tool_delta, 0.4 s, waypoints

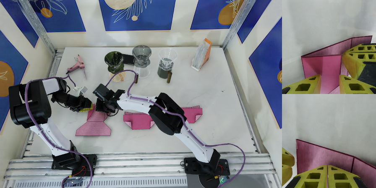R -228 837 409, -53 82 19, 85 53 7, 0. L -280 820 406, 67 74 0, 74 -67 0, 21. Camera 851, -1 86 52, 100 1 0

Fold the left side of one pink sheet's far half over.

R503514501495502501500 L500492515502500500499
